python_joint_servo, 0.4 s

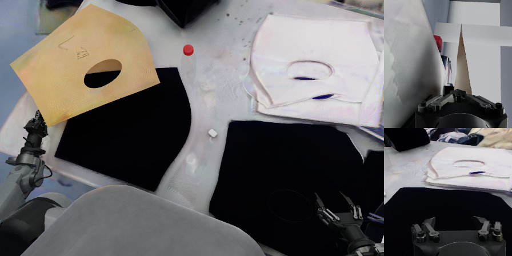R joints 82 -69 -90 120 8 -35 -73, 327 -426 183, 75 32 -58, 41 -91 1, 76. L joints 110 -49 -51 -80 -145 9 39, 302 651 95, 94 34 -3, 0 9 100, 2. Camera 111 -46 1021, 31 11 -94, 34 -94 0
right.servo_j([1.437, -1.208, -1.572, 2.095, 0.139, -0.607, -1.266])
right.gripper.move(0.076)
left.servo_j([1.928, -0.861, -0.883, -1.399, -2.522, 0.162, 0.689])
left.gripper.move(0.002)

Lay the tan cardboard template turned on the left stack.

right.servo_j([1.334, -0.946, -1.735, 2.188, 0.455, -0.724, -0.909])
left.servo_j([1.938, -0.756, -0.832, -1.208, -2.357, 0.449, 0.876])
left.gripper.move(0.000)
